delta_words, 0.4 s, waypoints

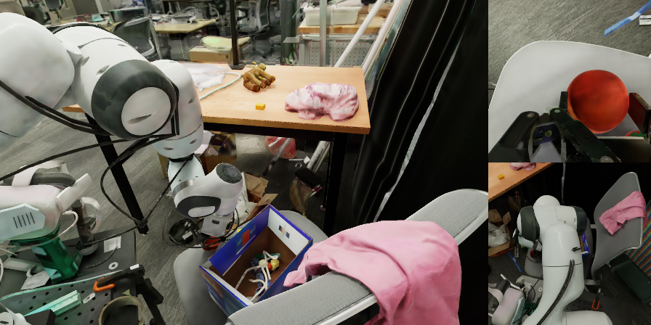R -164 749 637, -28 94 18, 79 13 59, 62. Camera 424, -4 57 82, 100 7 0

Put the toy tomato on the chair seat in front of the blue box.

R right 1 down 6 away 2 ccw 1 close 40
